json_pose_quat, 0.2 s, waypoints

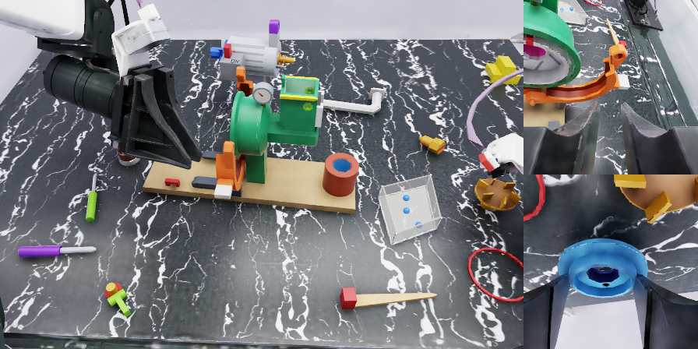R 212 -399 40, -3 0 -100, 94 -34 -3, 69. L 249 114 132, -29 -95 -16, -89 20 41, 24. Camera -104 -8 483, 67 5 -74, 6 -100 -2
{"right": {"position": [0.212, -0.399, 0.040], "rotation": [0.011, -0.819, -0.573, 0.013], "gripper": 0.069}, "left": {"position": [0.249, 0.114, 0.132], "rotation": [0.592, 0.572, -0.501, 0.268], "gripper": 0.024}}

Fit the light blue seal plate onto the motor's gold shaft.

{"right": {"position": [0.219, -0.401, 0.054], "rotation": [0.000, -0.819, -0.573, 0.001], "gripper": 0.028}, "left": {"position": [0.248, 0.114, 0.132], "rotation": [0.591, 0.572, -0.502, 0.268], "gripper": 0.025}}
